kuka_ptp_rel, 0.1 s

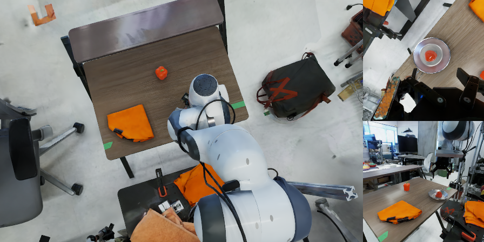R joints -16 23 8 -129 -8 152 45, 532 -67 139, 0 0 -100, 72 69 -1, 88. Camera 293 68 1334, 18 -5 -98, -26 -97 0

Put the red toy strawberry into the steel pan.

END
